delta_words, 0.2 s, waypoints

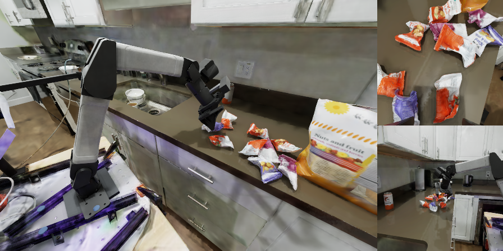R 102 324 495, 64 76 -12, -23 4 -97, 73. Camera 418, 0 57 82, 100 -1 0

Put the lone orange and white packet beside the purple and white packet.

R left 5 down 17 near 10 tipnear 2 cw 2 tipleft 2
